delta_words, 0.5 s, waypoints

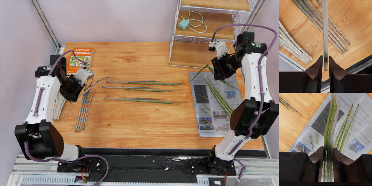R 349 755 527, -33 87 36, 79 5 61, 13. L -315 799 441, 18 95 24, 71 4 -70, 6. Camera 960, -2 86 50, 100 2 0

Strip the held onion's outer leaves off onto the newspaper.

R right 51 down 38 away 1 tipaway 2 cw 17 tipright 2 close 3 L left 37 down 1 near 20 tipaway 4 ccw 26 tipright 1 close 3
